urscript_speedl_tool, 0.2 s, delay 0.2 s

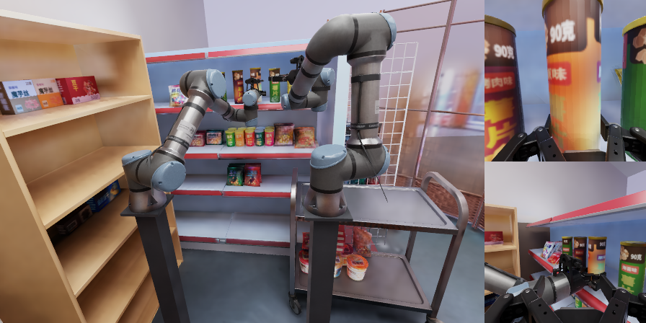R 164 75 1365, -72 0 70, 70 0 72, 88. L 81 170 1618, 18 0 98, 98 0 -18, 68. Camera 237, -3 37 93, 100 7 0

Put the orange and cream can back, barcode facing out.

speedl(in_tool([-0.003, 0.040, 0.118, 0.80, 0.01, 0.00]), a=5) # right
rq_move(0) # right
speedl(in_tool([0.000, 0.009, -0.230, -0.71, -0.01, 0.02]), a=5) # left
rq_move(129) # left
